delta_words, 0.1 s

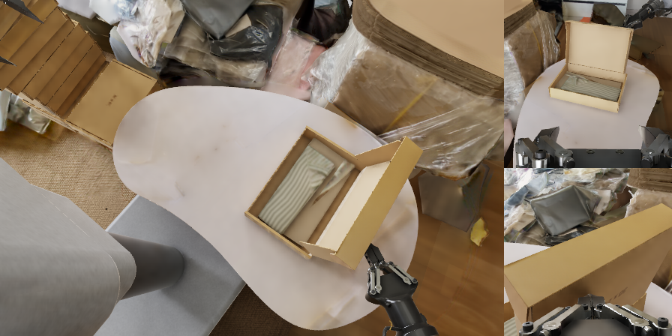R 227 635 46, -22 41 89, 97 0 24, 0. L -376 427 352, 78 57 -25, -30 -2 -96, 88. Camera 850, 0 96 30, 100 0 0

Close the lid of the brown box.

R left 26 up 5 away 27 tipnear 3 ccw 6 tipright 1 L right 0 tipaway 0
